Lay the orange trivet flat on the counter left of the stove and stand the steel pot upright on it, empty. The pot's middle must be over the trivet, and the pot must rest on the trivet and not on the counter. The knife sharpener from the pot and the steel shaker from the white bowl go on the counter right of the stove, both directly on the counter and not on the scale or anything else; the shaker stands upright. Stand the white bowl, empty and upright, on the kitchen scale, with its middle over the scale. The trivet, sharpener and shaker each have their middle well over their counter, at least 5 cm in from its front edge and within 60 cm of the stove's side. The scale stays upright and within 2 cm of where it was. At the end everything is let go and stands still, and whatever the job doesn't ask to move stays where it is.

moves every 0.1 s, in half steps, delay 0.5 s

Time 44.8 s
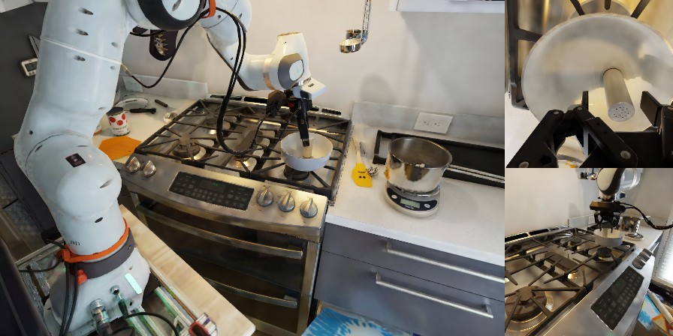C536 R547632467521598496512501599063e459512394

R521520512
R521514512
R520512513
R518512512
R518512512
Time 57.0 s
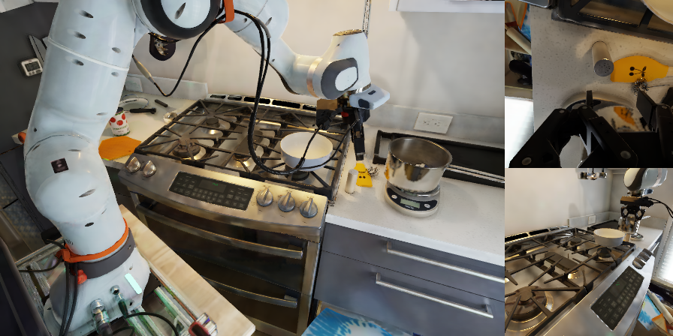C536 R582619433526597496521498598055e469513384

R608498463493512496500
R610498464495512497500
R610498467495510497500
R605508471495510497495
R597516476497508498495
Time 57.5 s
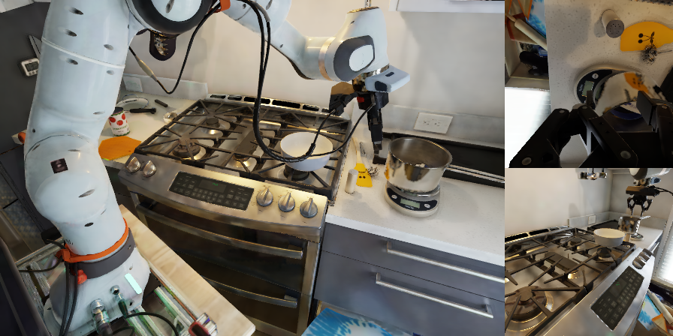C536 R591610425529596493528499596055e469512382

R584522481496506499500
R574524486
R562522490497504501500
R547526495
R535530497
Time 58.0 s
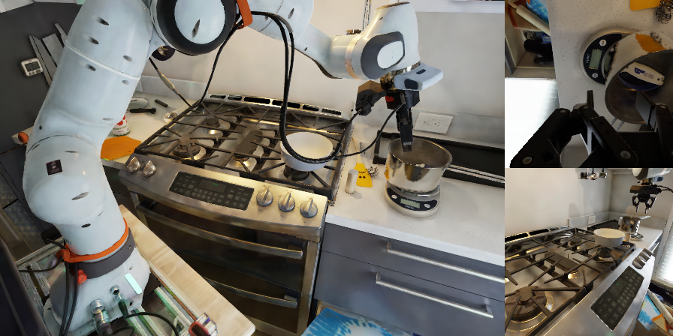C536 R609607417532594489535499594050e478521382

R526532498
R521532497
R519530496
R519530496
R519528496
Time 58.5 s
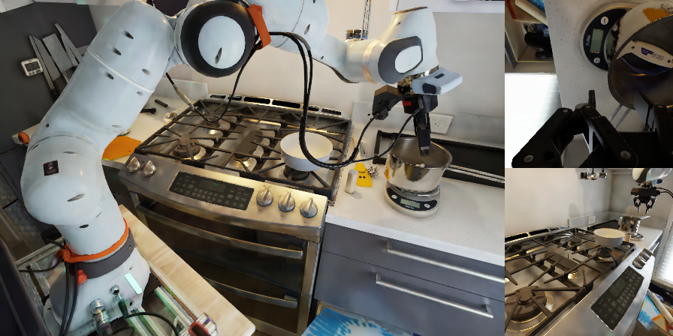C536 R617609415532594487537500593050e484529383

R517522497
R516518498
R513514499
R513512499
R511512498
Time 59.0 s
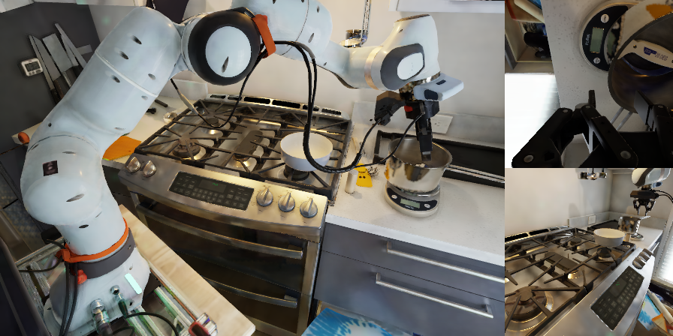C536 R619613414532594486538501593050e486532383

R511514498
R508512498
R506510499
R504504501
hold
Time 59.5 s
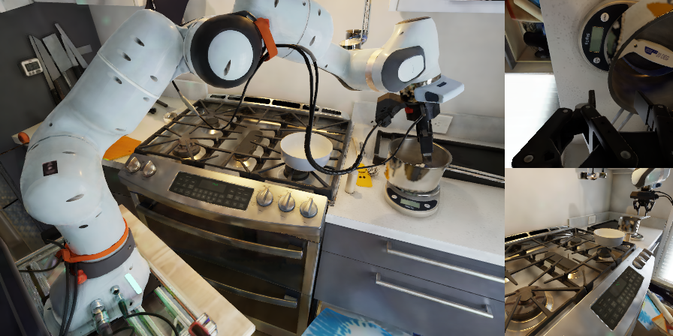C536 R620614414532594486538500593050e487534383

R499496502
R496496502
R496498502
R494500501
R496500499
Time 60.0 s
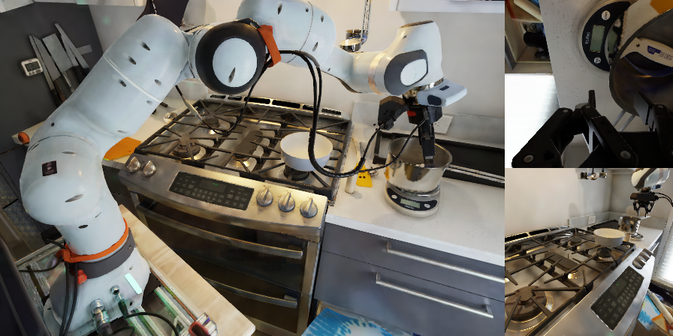C536 R621616414532594486538501593050e488536383

R497500498
R497500498
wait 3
R490522501
R483546501
R484572502
R492590502
R499572502
R503546502502502494460
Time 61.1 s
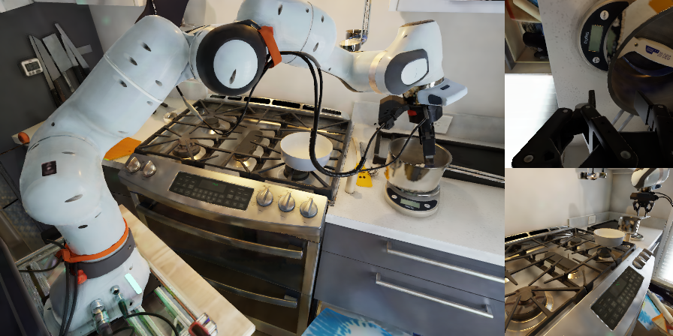C536 R621616414531594486537501593050e488536383

R507520504502502494460
R508504505502504494460
R508498505502504494464
R508498505502504494474
R506500502501502496484
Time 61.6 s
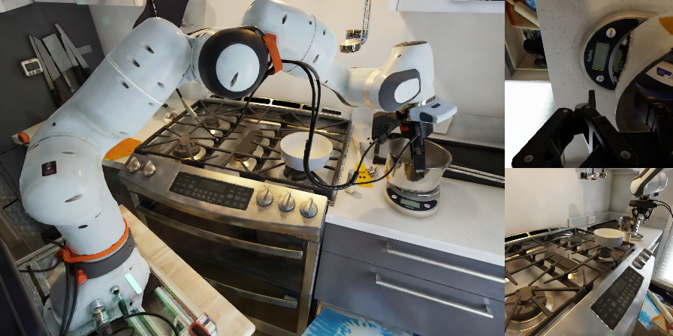C536 R618628414529595487536502593048e489538383

R506500499499502494488
R504500498498500496488
R501500498497500498488
hold
hold
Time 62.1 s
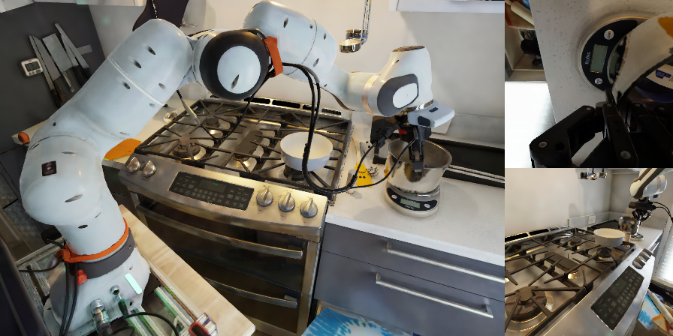C536 R619629414530595487537501593012e489538384

hold
hold
R497462501503498499490
R497424501507500497490
R499380502517500492490
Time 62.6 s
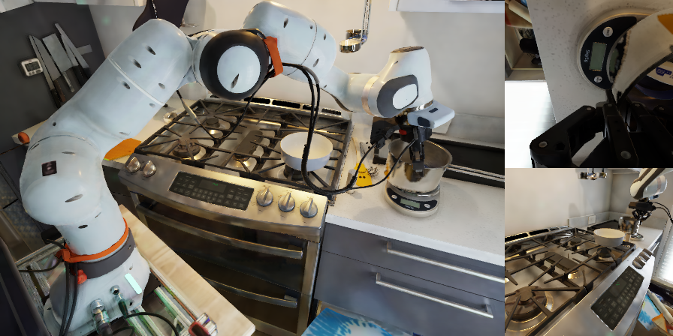C536 R619629414531594487538500593011e489538384

R497342501528500487490
R494344498533500486490
R491356499536498485490
R487394501527496492490
R486430503518496495490
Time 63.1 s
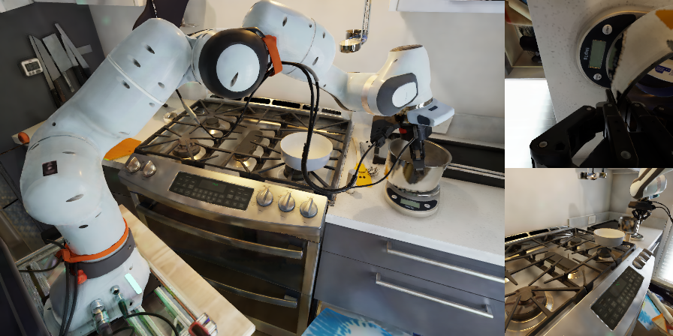C536 R620625415533593488538499593011e487535383

R490456508514496497490
R498466511511496498490
R502464511511496498490
R506458509512496496490
R507458504509498497490
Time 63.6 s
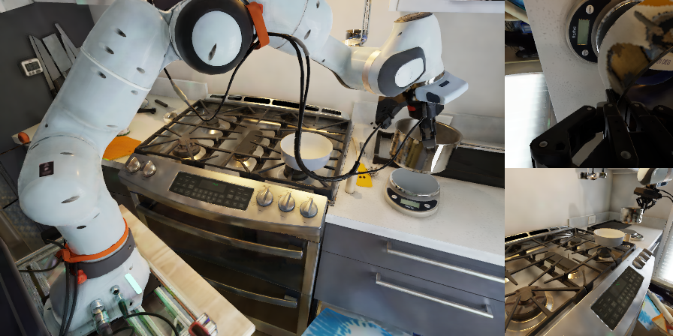C536 R620608414540592498538485591011e483525379

R504466501507498497490
R500482500
hold
R496510502
R499512502
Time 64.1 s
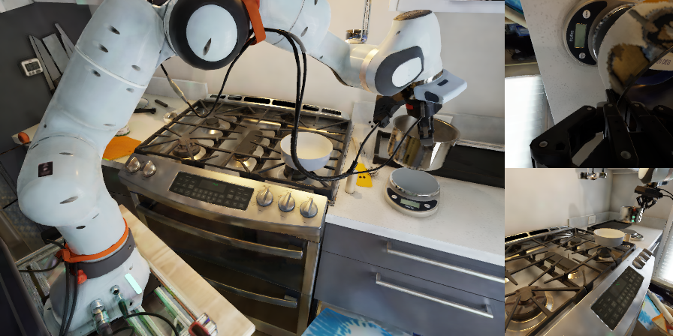C536 R619605415540591503537481591011e482522378

R502508501
R504502501
R507498500
R507498500
R507500500
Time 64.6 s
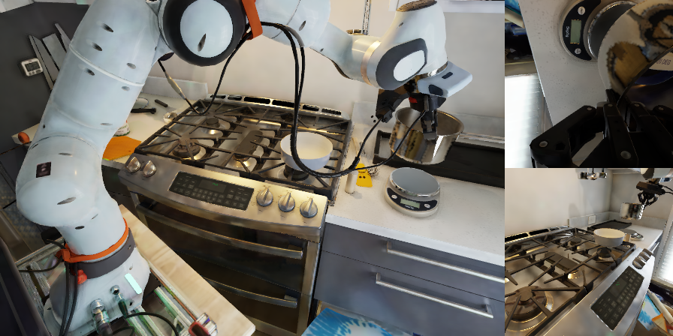C536 R619602415541591504536480591011e481521376

R506500499
R504500501
R478498512
R450498522498502499490
R431498529
R405494531499506502490
R393488528496508502490
R386486521496508502490
R384486517496508499490
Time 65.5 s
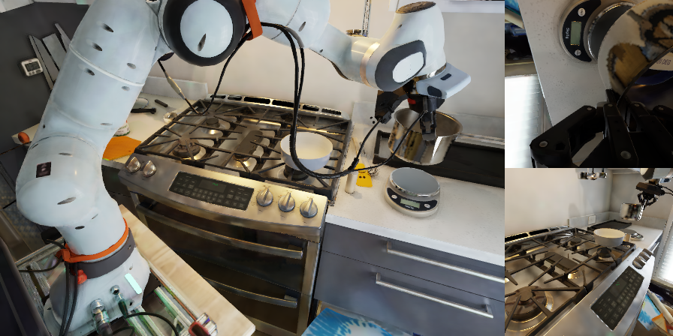C536 R618603416541591505535479591011e479519377

R383486514497508501490
R381488513497508501490
R381488513497508501490
R383488514497506498490
R385486515497506498490
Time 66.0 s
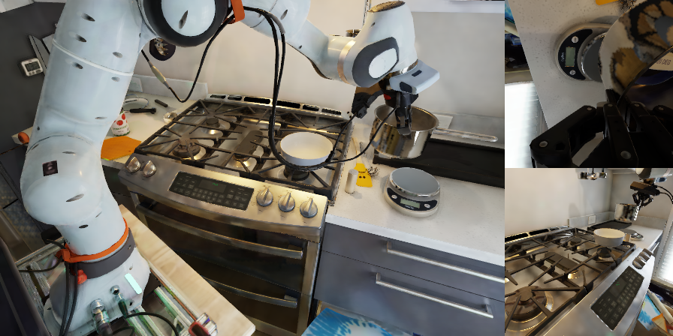C536 R604603425540591505536479591011e472513379

R386488516497506498490
R388488517498506499490
R391488517498508499490
R392488518498508499490
R394488516499506497490
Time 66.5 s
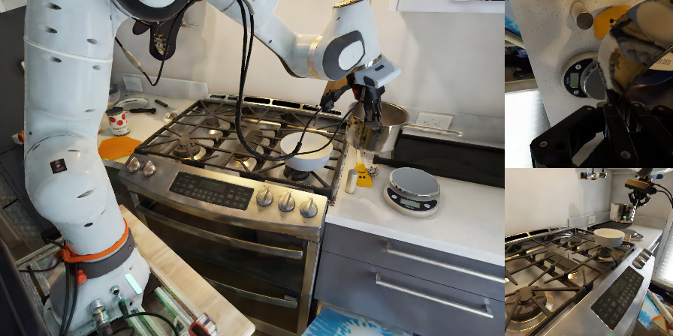C536 R588602431540592504538480590011e462505378

R395490517498506496490
R396490516498506496490
R395492517499506497490
R397492518499506497490
R397492518498506499490
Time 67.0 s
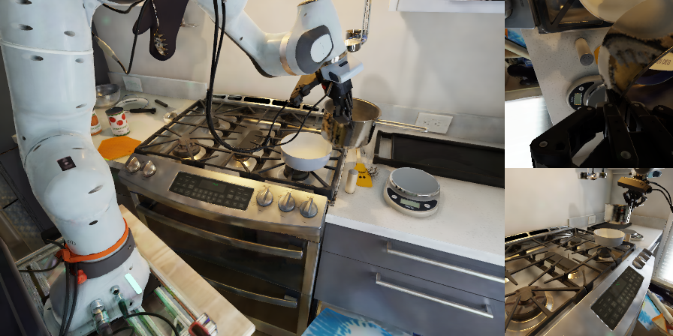C536 R570602438539592503540480590011e452499376

R399490520497506498490
R399490520497506498490
R398490517497508498490
R399490515497508498490
R400488513495508497490
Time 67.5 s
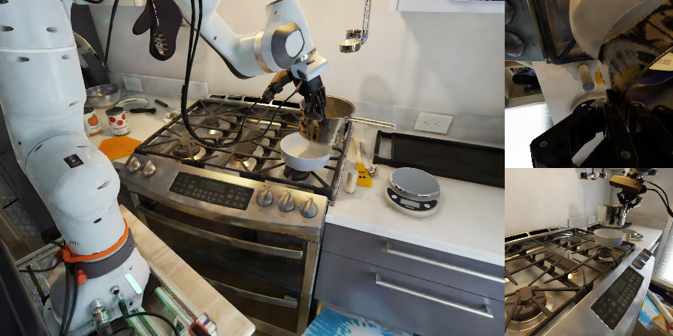C536 R551603446539592502541480589011e443495374

R403488513495508497490
R405488514495506497490
R407488513495506497490
R407488513496506495490
R409486512494508494490
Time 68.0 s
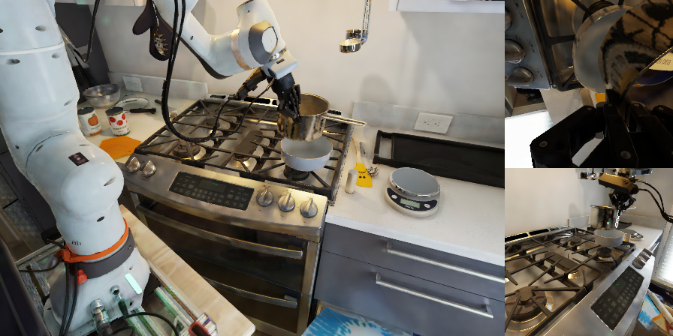C536 R533604454539592502543480588011e438493372

R410486513494508494490
R412486514494508494490
R414486515496508492490
R415486513496508492490
R416486514496506492490
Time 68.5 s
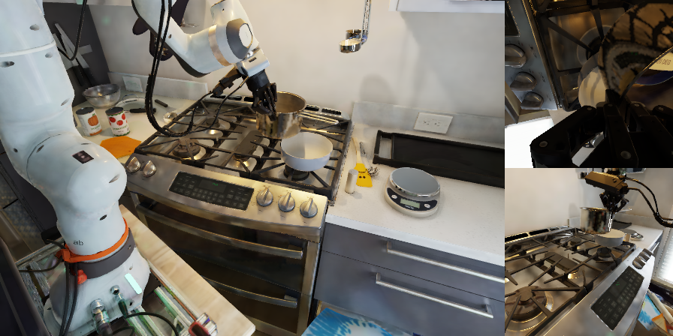C536 R515605461537593502544481588011e433492370

R417486513496506492490
R419486514496508492490
R419486514496508492490
R420484517496508492490
R423484519496508492490
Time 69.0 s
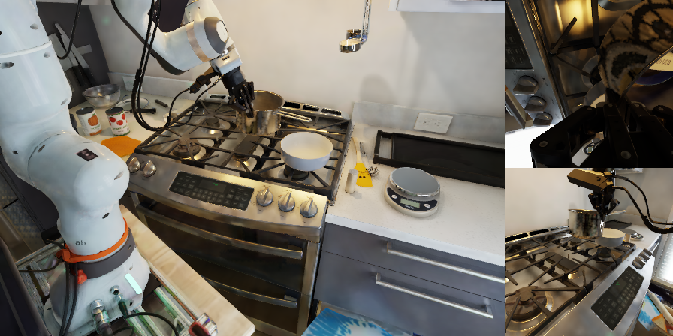C536 R497605468537593501546481587011e429492370

R425482523496508492490
R425482527497508493490
R425484530497508493490
R423488533497508493490
R422492535496510495490
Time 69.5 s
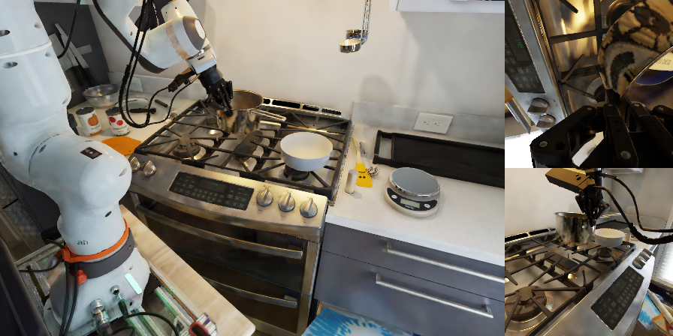C536 R479607474537593500547482587011e426492371

R423496538496510495490
R423496538496510495490
R423496538496510495490
R423496538494510494490
R420496534494510494490
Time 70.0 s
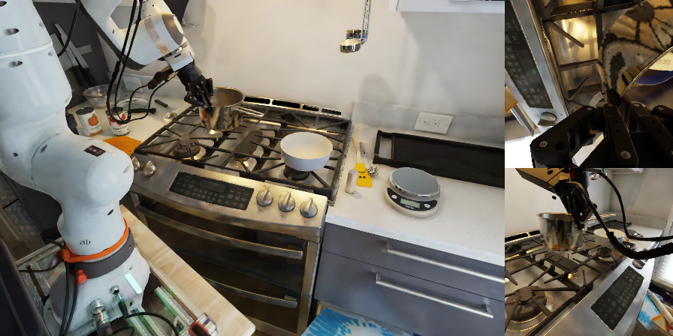C536 R464606479537593500547481586011e424492373

R419496533496510495490
R418498530496508495490
R418500523496508495490
R417500517494508494490
R417502513494508494490
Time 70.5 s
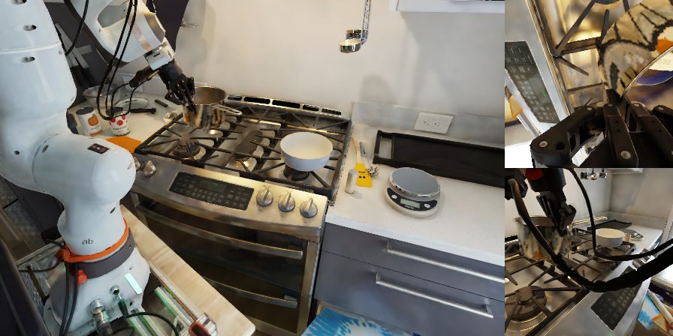C536 R447607486537593499549481585011e423493378

R415502509496508492490
R416504504497508493490
R417504503497508493490
R418504501497508493490
R419504499497508491490
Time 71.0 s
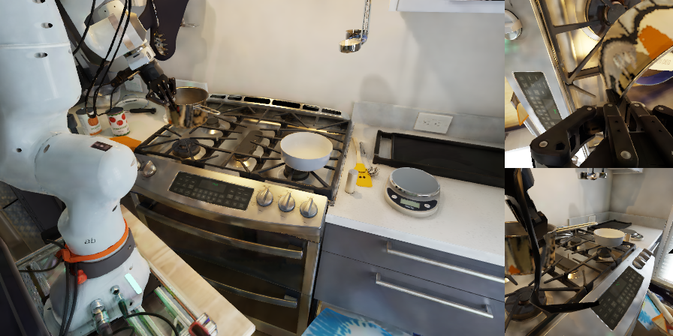C536 R427609491537593498549482585011e421496385

R418504501497508491490
R416504500497506491490
R417504503498506492490
R420504502498506492490e462522532
R421504503499506490490e457524532
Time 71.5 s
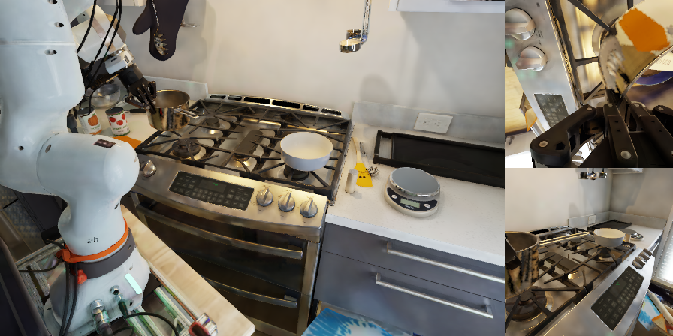C536 R409612492536593498550483585011e418498390

R421504503498506489490
R420504502498508489490
R420506502497508491490
R420506505497508491490
R420506505497508491490e435534526
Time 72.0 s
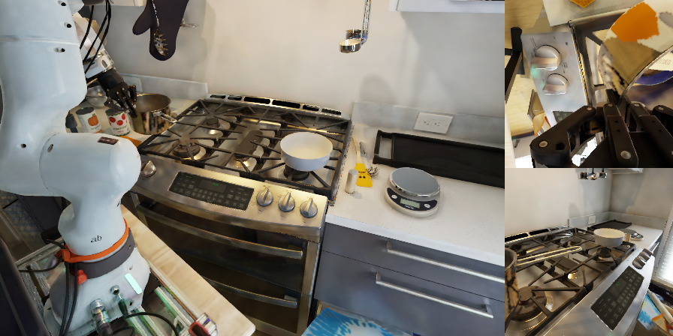C536 R390615492535594498550483585011e414502395

R423516504499508490490
R424524503500508488490
R427528502500506488490
R438542503500506488490
R453548505500506488490
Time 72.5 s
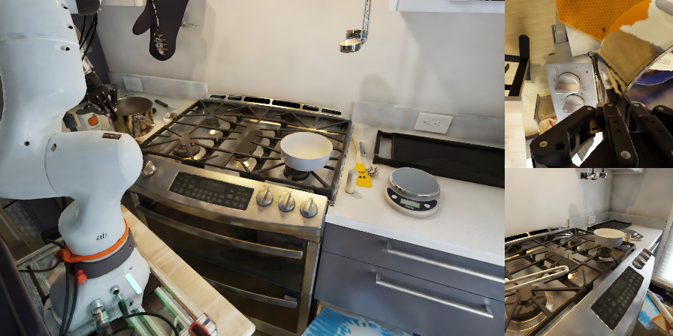C536 R372618492535594497550484585011e405506400

R468550508500506488490
R478544512502506489490
R488530514501506491490
R495524511503506492490
R501518510503506492490e460522495
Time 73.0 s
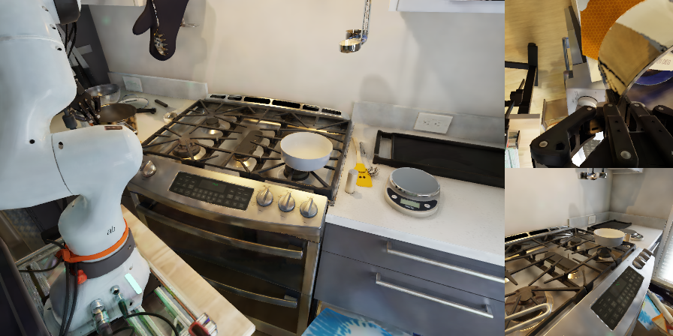C536 R356625490535593496550485585011e393512402

R504516508504504491490e459520490
R507510504502502489490
R505510503501500491490
R508510503500500493490
R511512505500500493490e466516490
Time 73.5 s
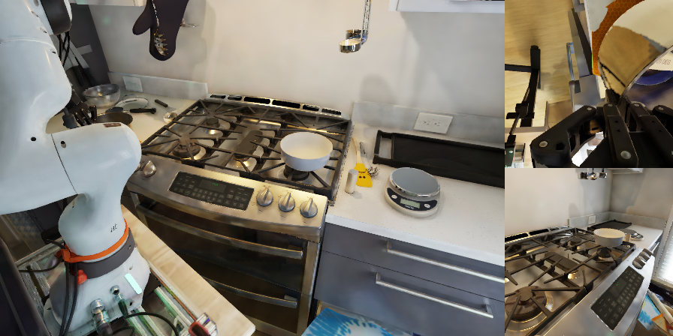C536 R351633491535593495552485584011e386517404

R514514504501500491490e461518486
R514514504501498491490
R514514504499498490490
R516512505498498492490
R516510505500498493490
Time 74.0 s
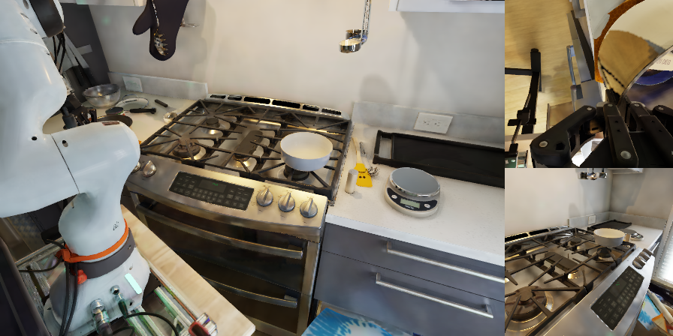C536 R350636491536593495553484583011e382519403

R516510505500498493490
R516512505500498493490
R516510505499498494490
R516510505499500494490
R516508505
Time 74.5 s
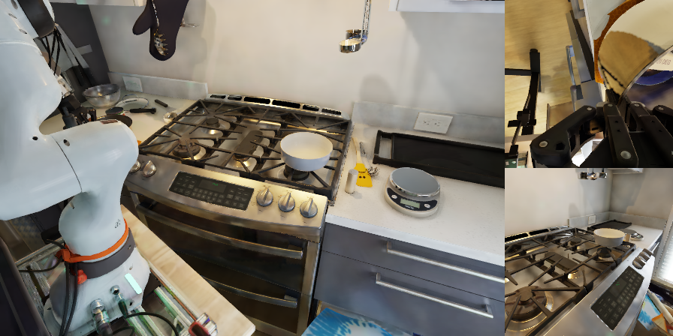C536 R350636491536593496553483583011e379520401

R516508505
R516508505
R516508505
R516508505
R516508505498500496534
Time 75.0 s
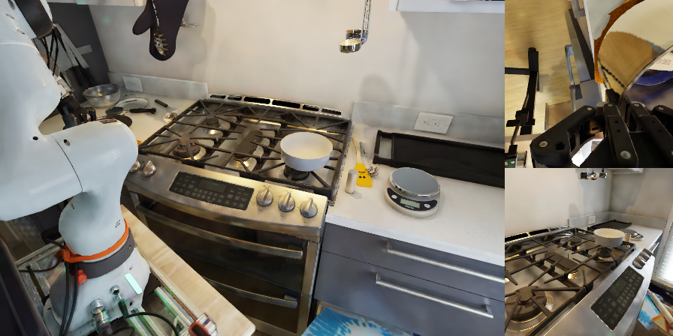C536 R350637491538593496552482584011e378520401

R516508505498500496534
R515508503498500496532
R508504498499500497522
R501500496498500499513
R492498490
R490496489
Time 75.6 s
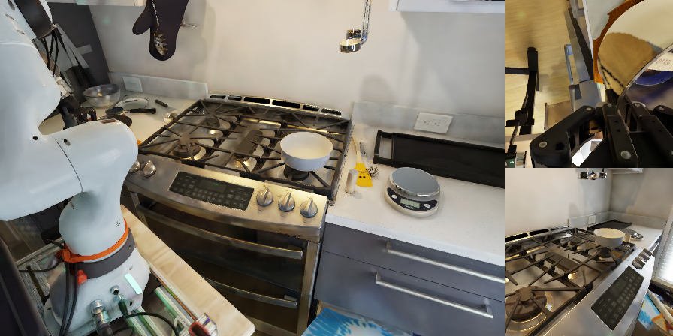C536 R351637492538592496552482584022e378521401

R492498487
R495498489
R498496492
R501496496
R502496497
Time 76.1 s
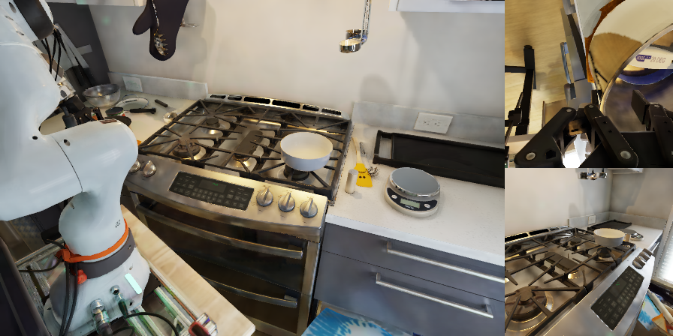C536 R353638493539592496552481584044e377522402

R503496499
R486460500
R470424502
R465408506499494504500
R467406510498484506500e500476474
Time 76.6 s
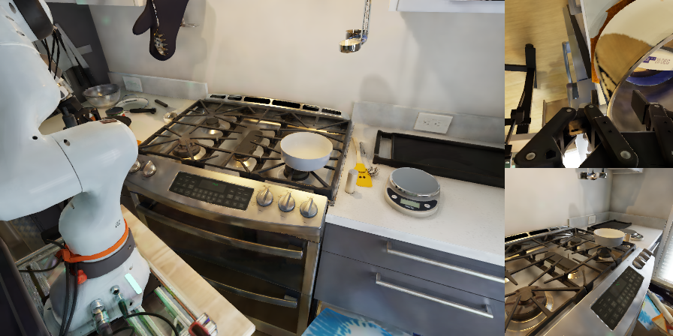C536 R352638492540592495551482584044e378521401

R488436514493468510500e505476477
R505466515490458512500
R515490514486452515500
R518502517486450517500
R518506517487448520500
R517504514486448522500
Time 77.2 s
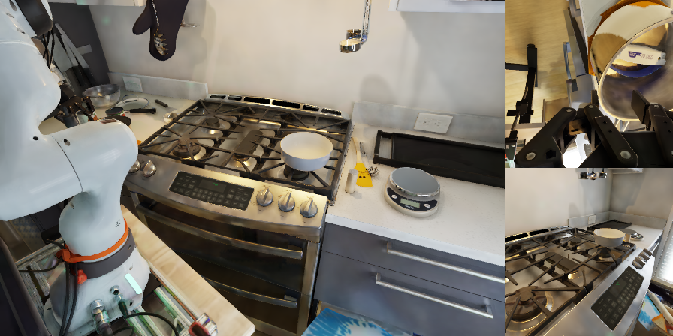C536 R347625494538592497548483586044e379519400

R515502510486448522500
R513500509485448523500
R511500509485448523500
R511500509486448524500
R510500511487446523500
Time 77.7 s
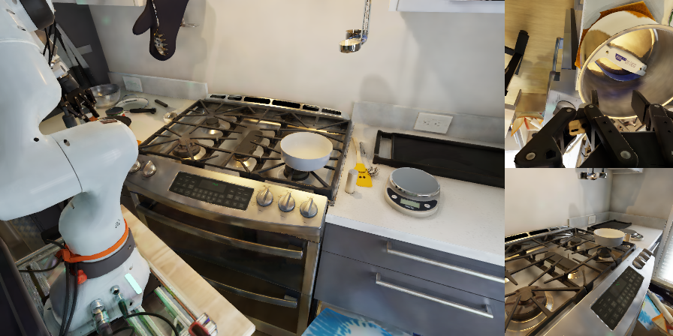C536 R351621500533594501518493598044e383516399

R511502509487446523500
R511502509487446523500
R511502512487448523500
R511502512487448523500
R512500515488448521500
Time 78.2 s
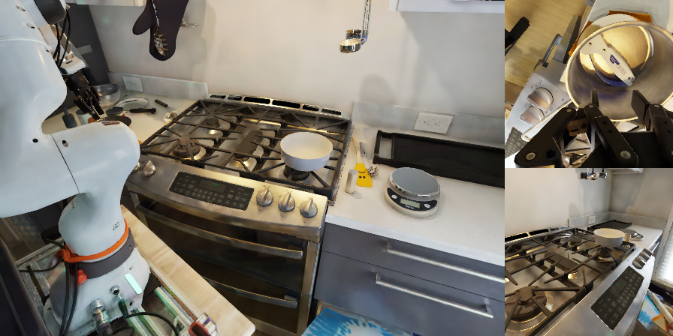C536 R356619504523597500485503599044e389513401

R510508518488448521500
R506516520488450521500
R499532516493464517500
R494544513497478512500
R488552511499488509500
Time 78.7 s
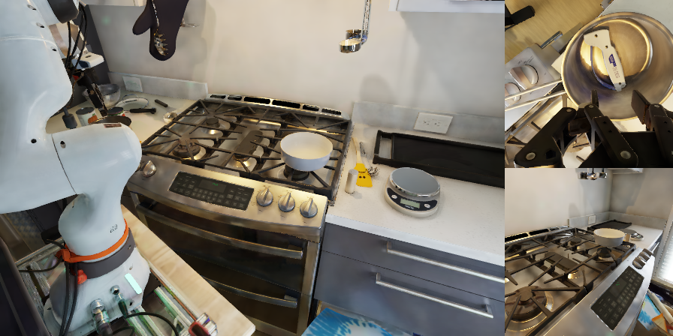C536 R359618507515599498456509589044e394512403

R485552509500494507500
R485548509500496507500
R489542510501496506500
R491538511501498506500
R492536509501498506500
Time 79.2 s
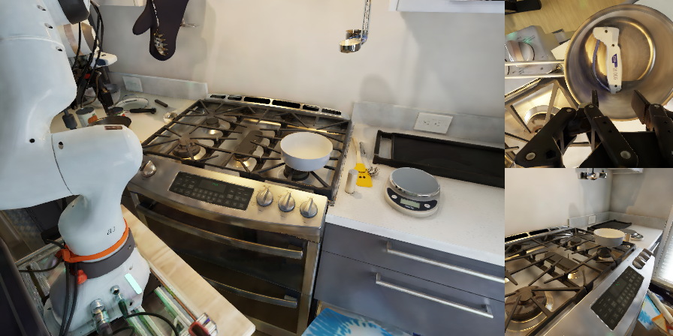C536 R363620509508600494435509576044e397513405

R492536509501498506500
R492530509501498506500
R492526509503498507500
R491520511503500507500
R492518509503500507500
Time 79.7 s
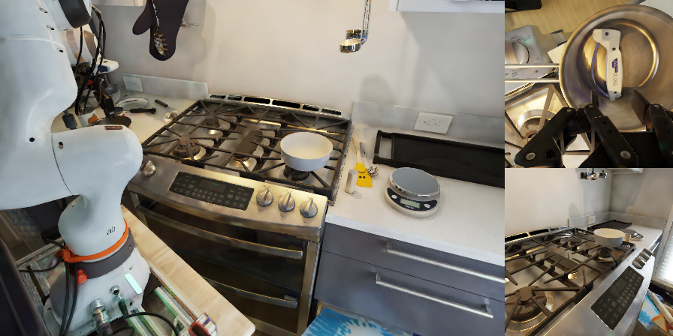C536 R362625509508599494434510574044e396515407

R491518506501500506500
R491518506501500506500
R494518506
R498512503
R501506503
